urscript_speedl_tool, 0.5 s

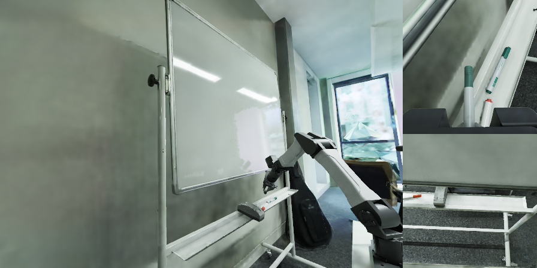R 403 270 1057, -1 57 82, 87 40 -27, 14. Camera 392, 0 -10 100, 100 3 0

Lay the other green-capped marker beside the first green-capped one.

speedl(in_tool([0.035, 0.054, 0.084, -0.27, 0.15, 0.35]), a=5)
rq_move(255)
